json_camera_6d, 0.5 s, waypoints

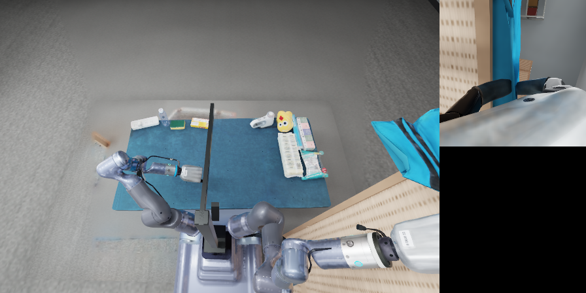R 431 155 348, 97 11 21, 24 -53 -81, 0, tips 15 98 112, 1 103 143, -5 80 82, -21 78 76, -36 78 70. L -124 178 1160, 13 43 89, 99 4 -16, 53, tips -9 84 134, 3 131 153, 12 75 84, 26 81 77, 40 82 66. Camera 1375, -2 -49 -87
{"right": {"position": [0.431, 0.155, 0.348], "rotation": [-0.027, -0.841, 0.540, 0.238, -0.530, -0.814], "gripper": 0.000, "thumb": [0.015, 0.098, 0.112], "index": [0.001, 0.103, 0.143], "middle": [-0.005, 0.080, 0.082], "ring": [-0.021, 0.078, 0.076], "little": [-0.036, 0.078, 0.070]}, "left": {"position": [-0.124, 0.178, 1.160], "rotation": [0.107, -0.903, 0.416, 0.986, 0.041, -0.164], "gripper": 0.053, "thumb": [-0.009, 0.084, 0.134], "index": [0.003, 0.131, 0.153], "middle": [0.012, 0.075, 0.084], "ring": [0.026, 0.081, 0.077], "little": [0.040, 0.082, 0.066]}}

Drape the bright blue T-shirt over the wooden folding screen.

{"right": {"position": [0.382, 0.187, 0.399], "rotation": [-0.095, -0.842, 0.531, 0.221, -0.538, -0.813], "gripper": 0.000, "thumb": [0.015, 0.098, 0.113], "index": [0.001, 0.103, 0.143], "middle": [-0.005, 0.080, 0.082], "ring": [-0.021, 0.078, 0.076], "little": [-0.036, 0.078, 0.070]}, "left": {"position": [-0.124, 0.177, 1.160], "rotation": [0.108, -0.903, 0.415, 0.985, 0.042, -0.165], "gripper": 0.061, "thumb": [-0.009, 0.084, 0.134], "index": [0.003, 0.131, 0.153], "middle": [0.012, 0.075, 0.084], "ring": [0.026, 0.081, 0.077], "little": [0.040, 0.082, 0.066]}}
